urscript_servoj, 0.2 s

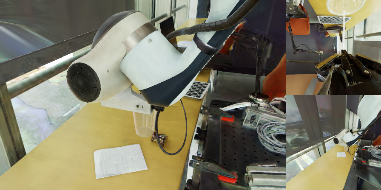R joints 61 45 -44 -114 -46 108 139, 543 -46 252, 2 -98 -21, 100 2 0, 5. Camera 315 581 473, 32 -84 -44, -94 -35 0
servoj([1.0726, 0.7803, -0.7627, -1.9968, -0.8056, 1.8902, 2.4226])
rq_move(242)

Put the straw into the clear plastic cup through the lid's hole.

servoj([1.0660, 0.7722, -0.7611, -2.0086, -0.8132, 1.9114, 2.4257])
rq_move(254)
